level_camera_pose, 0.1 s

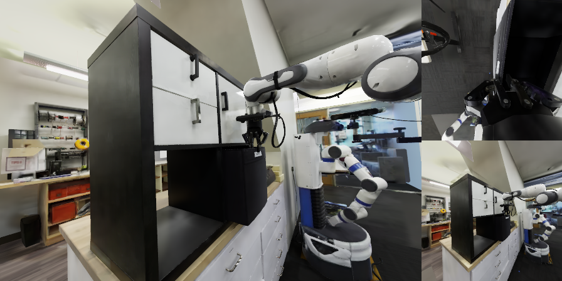R 230 26 762, -3 100 3, -81 -4 59, 27. Camera 379, 0 -5 100, 100 6 0
R557507441497600503419496559027

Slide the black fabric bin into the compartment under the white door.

R558505441496600503419495559028
